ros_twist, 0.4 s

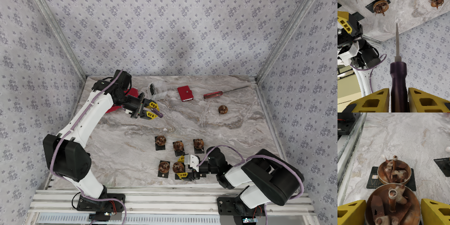R 150 -39 44, 6 93 -36, 100 -6 3, 53. L 312 71 257, -6 -86 -51, 92 -25 31, 17. Camera -82 12 868, 54 1 -84, 3 -100 1

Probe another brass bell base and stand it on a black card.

right_twist: {linear: {x: -0.001, y: 0.000, z: 0.000}, angular: {x: 0.00, y: -0.01, z: 0.00}}
right_gripper: {position: 0.038}
left_twist: {linear: {x: 0.000, y: 0.000, z: 0.000}, angular: {x: 0.00, y: 0.00, z: 0.00}}
left_gripper: {position: 0.000}
